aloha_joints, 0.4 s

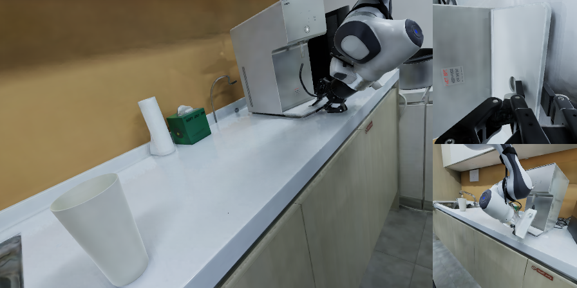R joints -21 24 -10 -123 148 152 114, 583 -330 21, 81 -23 -53, -51 15 -85, 20. Camera 205 457 254, 75 -58 -32, -66 -70 -27
[-0.362, 0.420, -0.179, -2.143, 2.582, 2.646, 1.991, 0.24]

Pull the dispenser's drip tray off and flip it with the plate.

[-0.363, 0.317, -0.192, -2.263, 2.585, 2.615, 1.964, 0.00]
